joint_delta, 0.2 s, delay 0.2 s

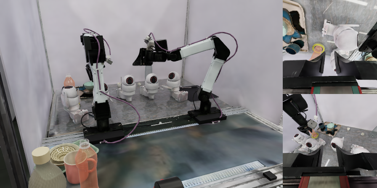R joints 62 75 54 12 27 15, 262 34 289, 82 55 -13, 53 -83 -19, 49. L joints 0 103 102 -87 12 79, 327 304 195, 4 -22 -98, -98 -20 0, 33. Camera -951 423 584, 88 -30 -37, -32 -95 0

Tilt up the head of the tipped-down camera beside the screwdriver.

R655682531724608388467 L545628550532637728501
